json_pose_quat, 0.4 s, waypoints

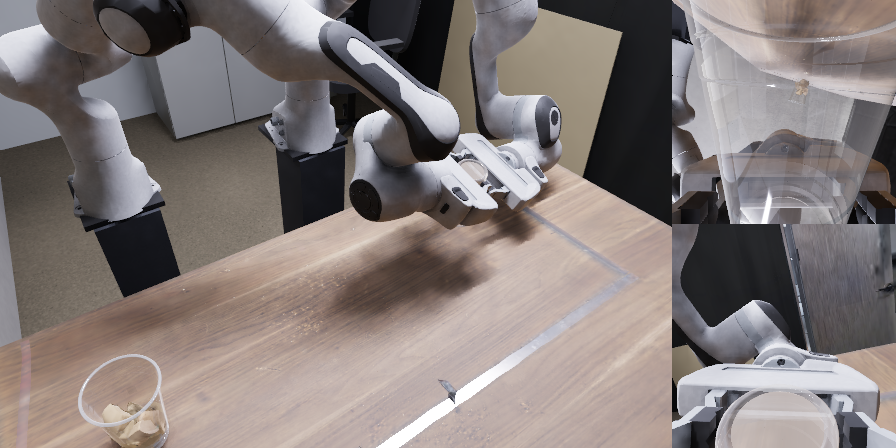R 481 332 140, -9 97 -22, 96 3 -28, 65. L 474 355 119, 8 -98 16, 96 3 -28, 76. Camera 966 -295 642, -64 42 -65, 55 84 0
{"right": {"position": [0.481, 0.332, 0.140], "rotation": [0.516, -0.605, -0.496, -0.348], "gripper": 0.065}, "left": {"position": [0.474, 0.355, 0.119], "rotation": [0.481, 0.364, 0.534, -0.592], "gripper": 0.076}}

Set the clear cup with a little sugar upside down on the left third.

{"right": {"position": [0.478, 0.333, 0.134], "rotation": [0.425, -0.579, -0.564, -0.408], "gripper": 0.064}, "left": {"position": [0.478, 0.412, 0.121], "rotation": [0.537, 0.440, 0.465, -0.549], "gripper": 0.078}}
